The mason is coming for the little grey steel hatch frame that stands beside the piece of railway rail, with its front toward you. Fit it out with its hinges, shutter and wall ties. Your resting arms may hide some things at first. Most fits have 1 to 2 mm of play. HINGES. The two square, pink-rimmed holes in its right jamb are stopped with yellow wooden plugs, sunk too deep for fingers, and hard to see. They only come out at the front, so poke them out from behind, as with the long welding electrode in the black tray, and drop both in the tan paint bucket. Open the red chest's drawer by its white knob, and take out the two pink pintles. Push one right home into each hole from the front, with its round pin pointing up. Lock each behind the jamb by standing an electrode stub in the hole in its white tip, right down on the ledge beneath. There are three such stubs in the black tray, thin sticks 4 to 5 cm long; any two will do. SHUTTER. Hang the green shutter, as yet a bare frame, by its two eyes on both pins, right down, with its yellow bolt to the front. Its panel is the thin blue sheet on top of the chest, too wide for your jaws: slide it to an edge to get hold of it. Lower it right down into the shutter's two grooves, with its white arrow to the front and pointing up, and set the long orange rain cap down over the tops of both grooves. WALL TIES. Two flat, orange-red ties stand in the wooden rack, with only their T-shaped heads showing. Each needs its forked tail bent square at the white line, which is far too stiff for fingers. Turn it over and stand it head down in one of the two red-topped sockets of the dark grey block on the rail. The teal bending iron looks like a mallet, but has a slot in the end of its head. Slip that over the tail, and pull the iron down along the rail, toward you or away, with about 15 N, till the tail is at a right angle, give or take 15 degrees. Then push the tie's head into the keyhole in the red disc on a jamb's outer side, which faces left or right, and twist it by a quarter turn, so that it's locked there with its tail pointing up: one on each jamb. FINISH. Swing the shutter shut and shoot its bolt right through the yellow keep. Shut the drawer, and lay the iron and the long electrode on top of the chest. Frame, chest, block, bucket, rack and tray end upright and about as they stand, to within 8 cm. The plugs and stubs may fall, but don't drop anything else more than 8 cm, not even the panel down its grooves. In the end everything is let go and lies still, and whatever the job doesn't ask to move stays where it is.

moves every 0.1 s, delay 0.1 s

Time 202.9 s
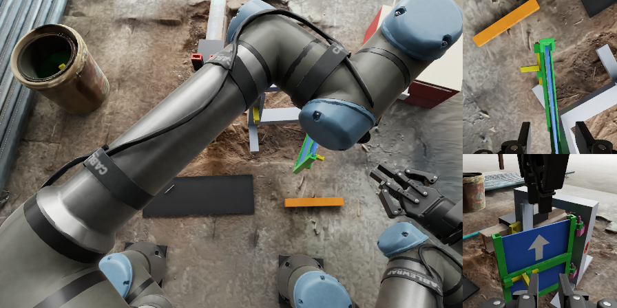C574 R579640280443535574579499561022 L554634306503600508415499552045

L519501467510542499500
L520513460509544500500
L518521458509544500500
L512538454506540499500
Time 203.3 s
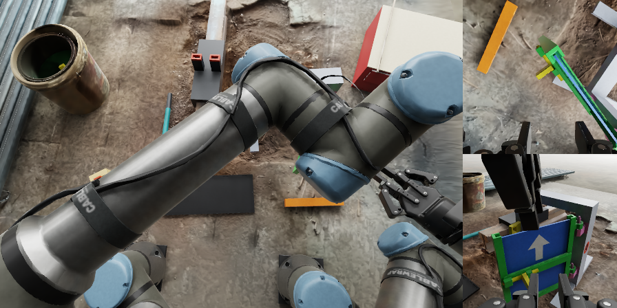C574 R579640280443535574579499561022 L561635294511598516453491588045

L508550452504536499500
L502561453501527499500
L500564455500522500500
L495568463497510501500
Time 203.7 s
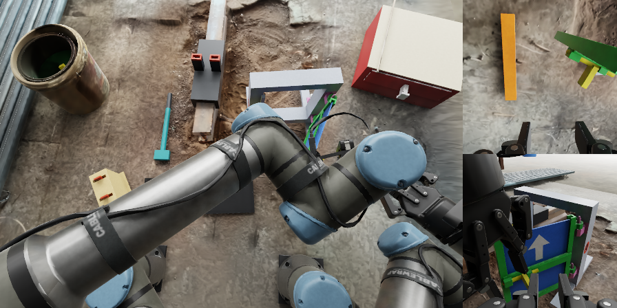C574 R579640280443535574579499561022 L564654278519597514494487599045

L493571468495504501500
L490571478493499502500
L490569483492499502500
L491553491492498501500
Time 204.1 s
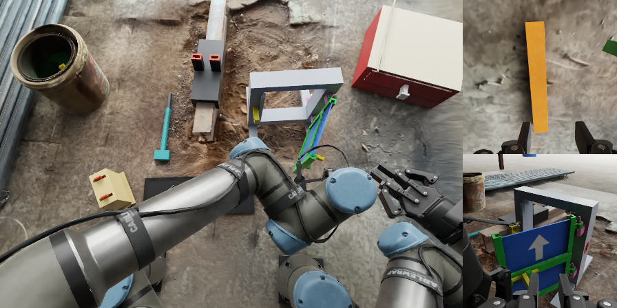C574 R579640280443535574579499561022 L562679267518598507500493600045

L491539496493497500500
L495517499496498500500
L498508500
L500501500
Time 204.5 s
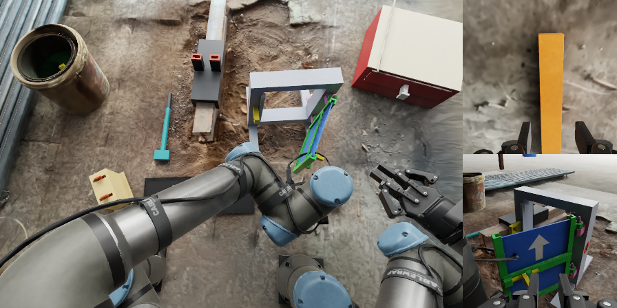C574 R579640280443535574579499561022 L559691266518598500497500600045

hold
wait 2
L501509499
L503518500
L504524500
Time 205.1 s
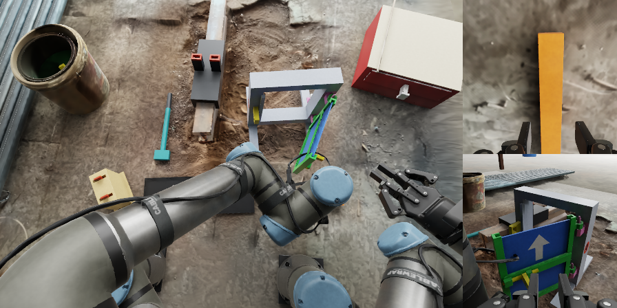C574 R579640280443535574579499561022 L559693266518598500497500600045

L504525500
L504521499
L503518499
L502511499
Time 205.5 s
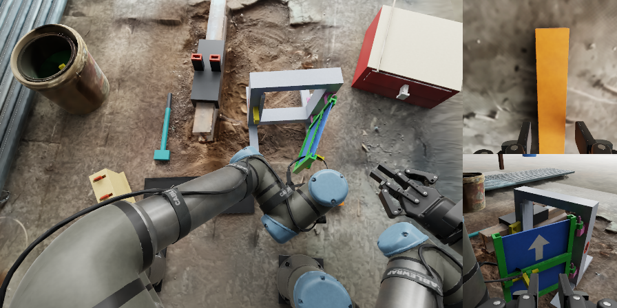C574 R579640280443535574579499561022 L561701266517598500497500600045

L501507499
L501503499
hold
L500500499500500500460
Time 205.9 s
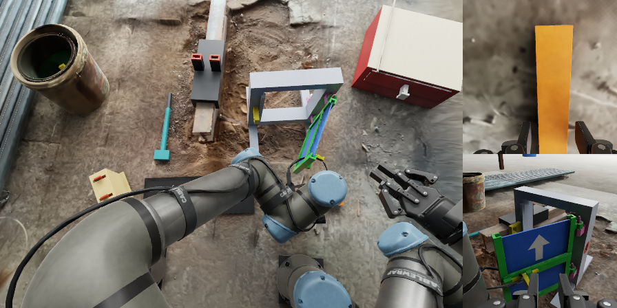C574 R579640280443535574579499561022 L561704266517598500497500600045

L500499499500500500460
L500499499500500500460
L500499500500500500472
L500499500500500500473
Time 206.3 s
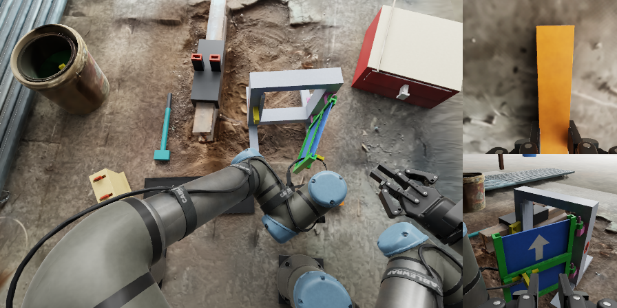C574 R579640280443535574579499561022 L561704266517598500497501600027

L500499500501500500473
L500488500
L500477500
L500459502502500501490
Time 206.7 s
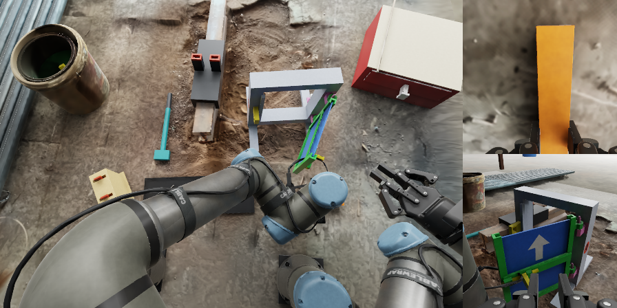C574 R579640280443535574579499561022 L561702266517599501497500600027

L500450503505500502490
L500436509510501505490
L500431513514502506490
L504425517507503502490
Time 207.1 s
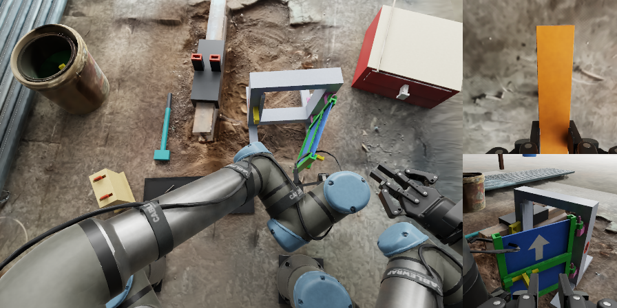C574 R579640280443535574579499561022 L561683268513599509498492600027

L507426516499503497490
L507436520491486497490
L504448522489470500490
L501461523488457500490
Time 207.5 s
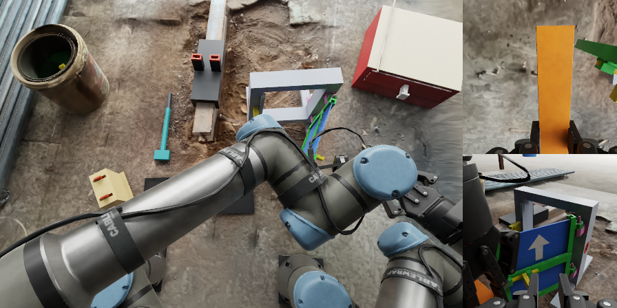C574 R579640280443535574579499561022 L563658274513599508490493599027

L499467521489457497490
L499468522491456494490
L500464524492457493490
L498459535495458493490
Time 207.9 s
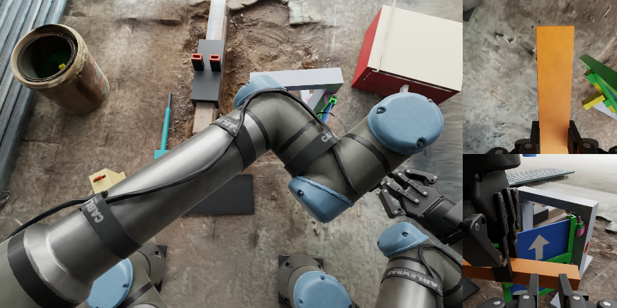C574 R579640280443535574579499561022 L563645282514599502440507580027

L495456545498460494490
L485466554505469499490
L477477555509478505490
L477499543509489509490
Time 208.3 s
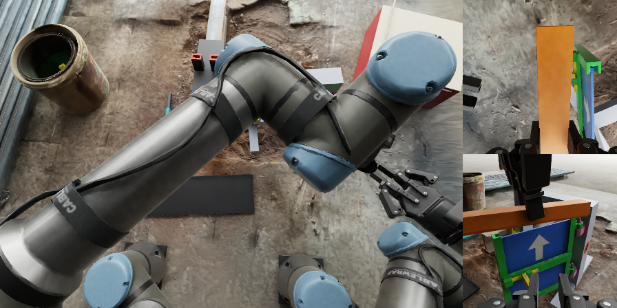C574 R579640280443535574579499561022 L559631298517598510411511545027

L483512531506495509490
L492524514503499505490
L496525507
L499517501
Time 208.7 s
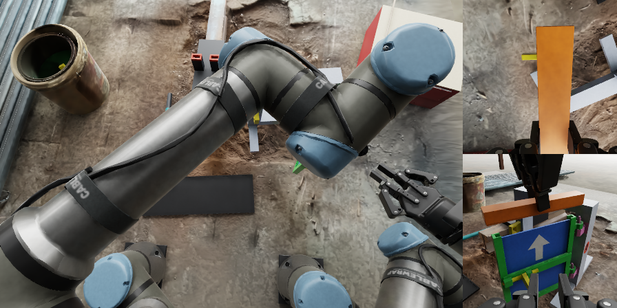C574 R579640280443535574579499561022 L554635307507598518408500539027

L499507501
L500502501
L500502501
hold
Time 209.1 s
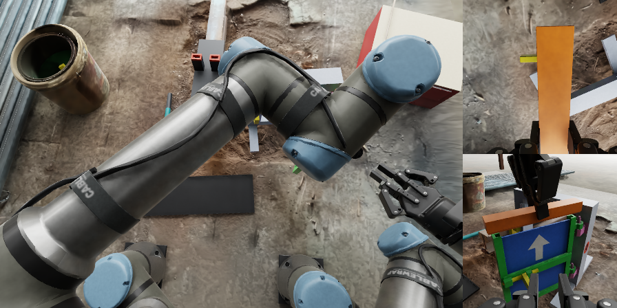C574 R579640280443535574579499561022 L554637307507598518408500539027

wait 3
L500504501
L499507502499500499490
L499510502
L499510501
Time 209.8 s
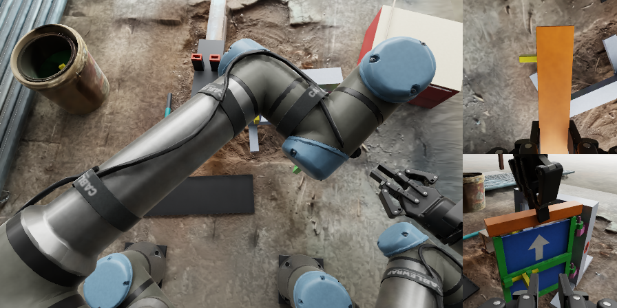C574 R579640280443535574579499561022 L553639308508598518408500539027

L500509500
L500509500
L500506500
L500504500
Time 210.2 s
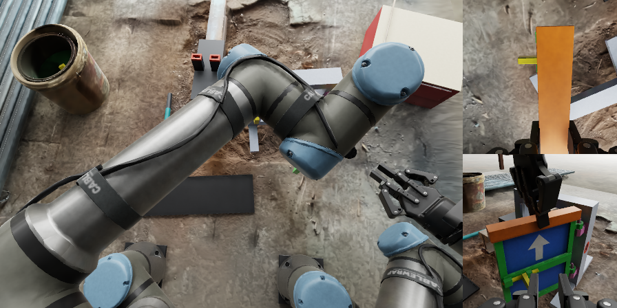C574 R579640280443535574579499561022 L553642308508598517408501539027

L500502500
L500502500
L500502500
L500502500
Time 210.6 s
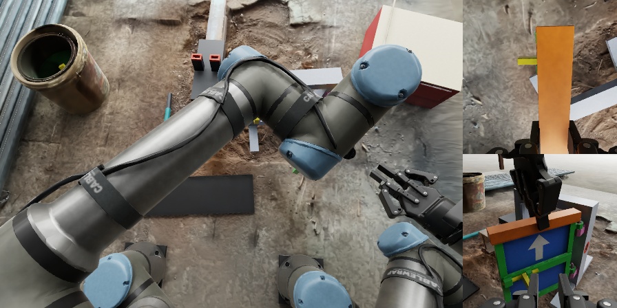C574 R579640280443535574579499561022 L553643308508598517408501539027

hold
hold
hold
hold
R498502501494502504500 L500500500500500500519
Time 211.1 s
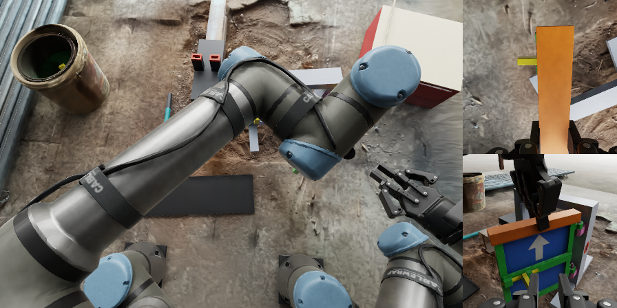C574 R579640280443535574579499561022 L553643308508598517408501539027

R497504503488504508500 L500500500500500500519
R494507506478508515500 L500489500500500500519
R492509507471511520500 L500478500500500500512
R490511508465515523500 L497465499501503501478
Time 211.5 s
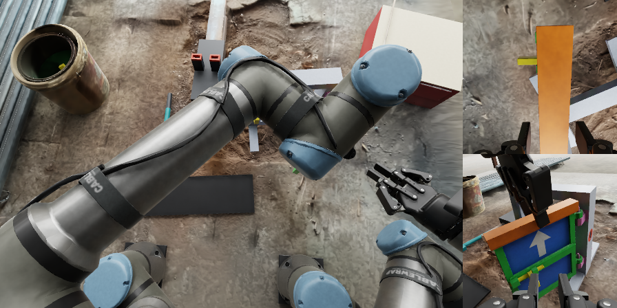C574 R578642281443542571582520554022 L553642308508598517408501539046

R489511508464517523500 L494460499501506501478
R489511508464519522500 L483470498502518504479
R489511508464521521500 L473482498503528507495
R490512508464523519500 L458497496503538511500
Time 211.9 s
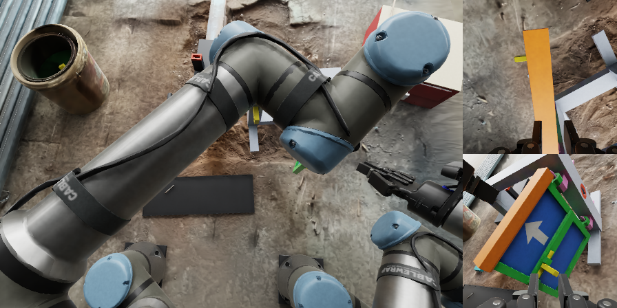C574 R574647284443556561578560517022 L550631308507598518414497551024

R490511508464524518500 L451503496502540513500
R491511507464526516500 L444510495499542515500
R490510507464527515500 L442512494498542516500
R490511507465529513500 L440514494497542516500
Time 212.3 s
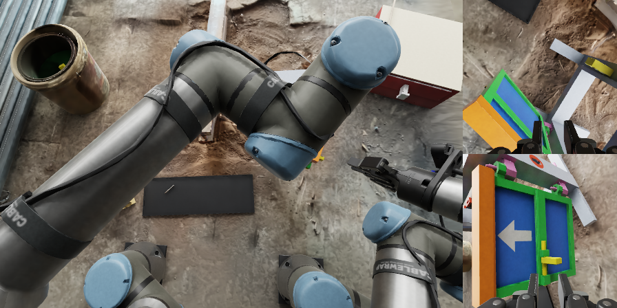C574 R570651286447569549560571463022 L532633306499599517452485587024

R490511508467530512500 L440515493496541515500
R491511507467532510500 L439516493494541515500
R491510507468533509500 L438516493493541515500
R491510507469534506500 L437517493491541514500
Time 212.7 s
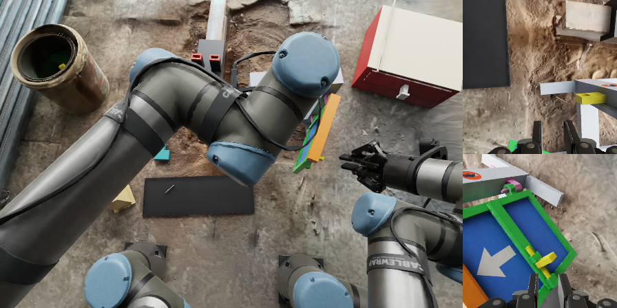C574 R567655288453581536526552419022 L510639304488598514506487599024

R491510508470535505500 L437517493490541514500
R491510507472535503500 L437517492488541513500
R492509507474535502500 L437516492487541513500
R494507505481527500500 L436517491485540512500
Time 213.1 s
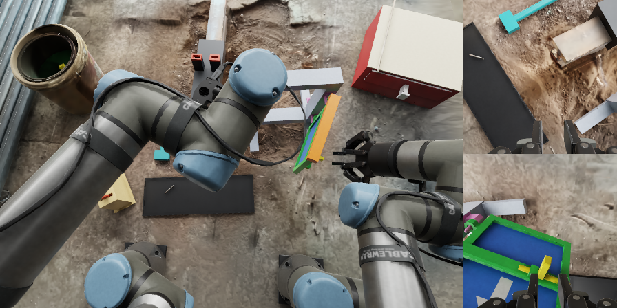C574 R564659291461589523483517403022 L488646301477597510556505583024

R496504505486520500500 L437517491484539512500
R498502502494510500500 L436517490482539511500
R498501502497504500500 L436516490481539511500
R499500500 L435516489479538510500
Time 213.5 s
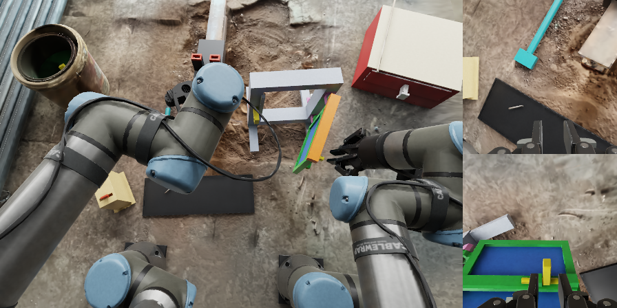C574 R562660292466593517461502408022 L464652297466594503586529542024

L435517489477537509500
L435516489475536507500
L435516488474536507500
L435515487473535505500
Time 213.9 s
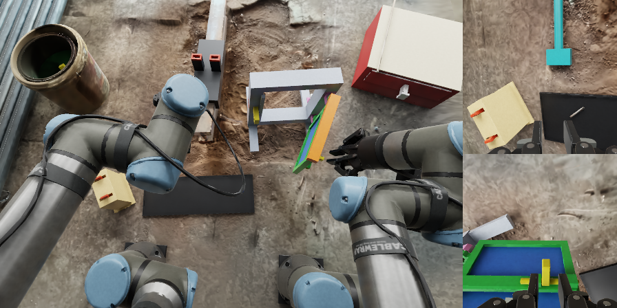C574 R562661292466593516461502408022 L440658293456590494589543488024

L434516487471534504500
L434515486469532502500
L435514486468531502500
L438513485469528500500
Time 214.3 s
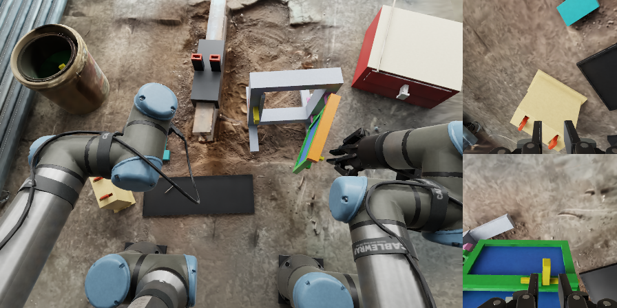C574 R562661292466593516461502408022 L416664288447583483571532438024

L441512486469525499500
L456509489476518498500
L469507492482513499500
L486503496492506499500
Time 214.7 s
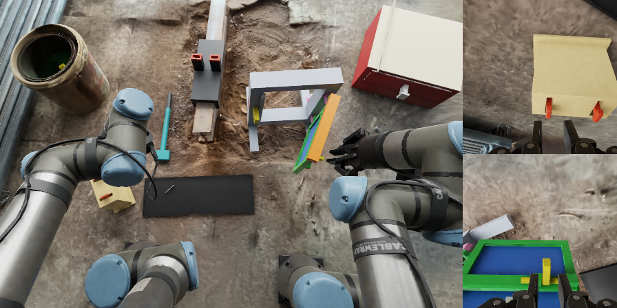C574 R562661292466593516461502408022 L397668284441576471550505413024

L494501498497503500500
hold
hold
hold
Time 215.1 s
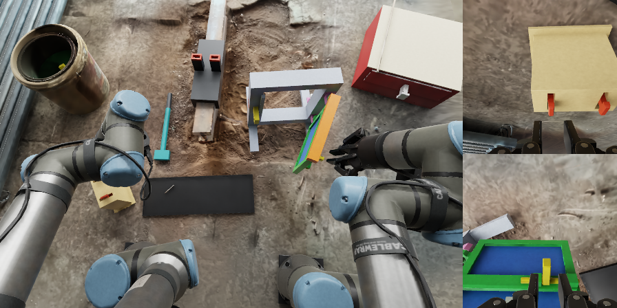C574 R562660292466593516461502408022 L395669283440574470546501411024

hold
R495509503 L494507497
R491518505 L487514493
R489524505 L483519491
R490523504 L485518492
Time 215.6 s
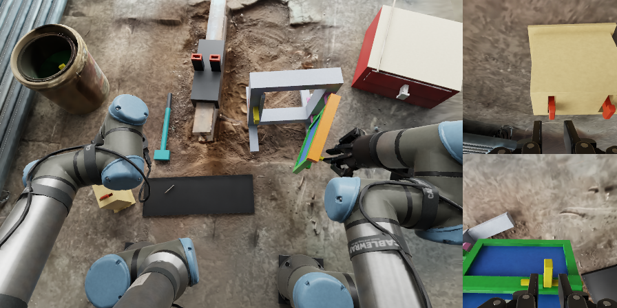C574 R560664293466593517461503408022 L392672282440574470546501411024

R492520503 L490513495
R493520503 L493508497
R496512501 L497503499
R498507500 L499501499
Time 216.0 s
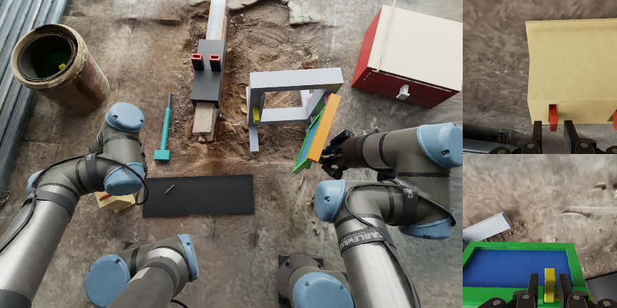C574 R557671295466593517461503408022 L388676280440574470546501411024

R500501499500501500478 L500500500499499500476
R500501499500501500478 L500499500499499500476
R500501499500500500479 L500499501500500500477
R501500500500500500489 L501500500500500500493
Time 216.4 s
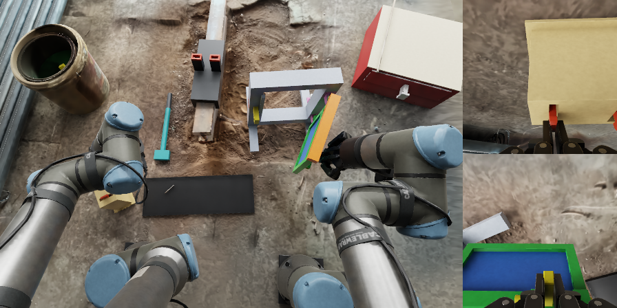C574 R557671295466593517461502408011 L388676280441574469547500411007

R501500500500500500489 L501500500500500500493
R501500500499500500489 L500500500500500500493
R500501500
hold
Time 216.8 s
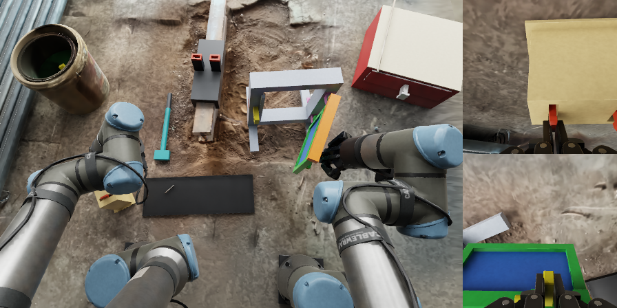C574 R557671295466593516461502408011 L388676280440574469546500411007

R494500501500505500490 L500492499
R488500502500510500490 L500485499
R477500506500518500490 L500473500
R471500509500523500490 L500469501
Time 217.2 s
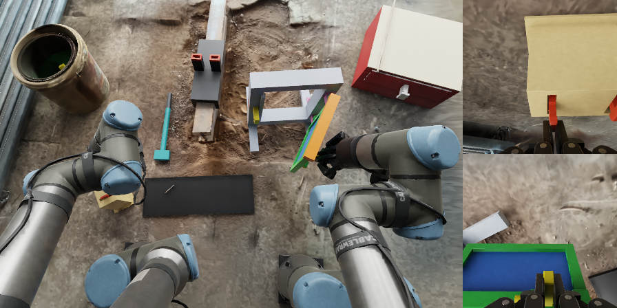C574 R554671295468593519454502411011 L388673280440574469546500411007

R466500514500528500490 L500459501
R466500516500529500490 L500455501
R468501520500530500490 L500451500
R470501523500529500490 L500452500
